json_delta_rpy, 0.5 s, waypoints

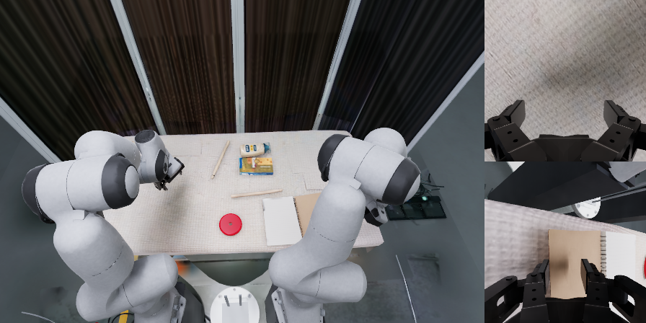R 243 -440 44, -24 66 -71, -3 73 68, 34. L 474 232 70, 4 -8 -100, -77 63 -8, 84. Camera -159 -43 1137, 56 -3 -83, -5 -100 0

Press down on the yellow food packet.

{"right": {"position": {"x": 0.4, "y": -28.9, "z": 20.8}, "rotation": {"roll": 1.9, "pitch": 1.2, "yaw": 0.0}}, "left": {"position": {"x": 71.2, "y": 80.2, "z": -4.3}, "rotation": {"roll": -4.0, "pitch": 1.0, "yaw": -3.8}}}
